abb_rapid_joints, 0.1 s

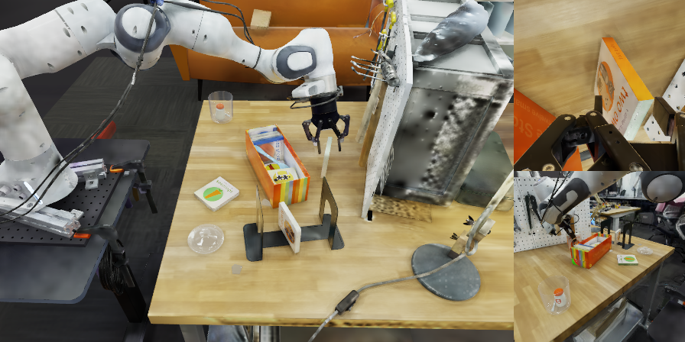R joints 39 76 -41 -49 13 119 119, 788 168 79, 20 -44 -88, 96 -12 27, 55. Camera 595 -657 724, -2 74 -67, 100 3 0
MoveAbsJ [38.7,76.4,-41.1,-48.8,12.5,118.7,118.9], vmax, fine, tool0;
g_MoveTo 55.2;

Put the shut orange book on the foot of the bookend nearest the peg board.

MoveAbsJ [39.0,75.8,-41.0,-49.8,12.6,119.1,118.5], vmax, fine, tool0;
g_MoveTo 55.6;
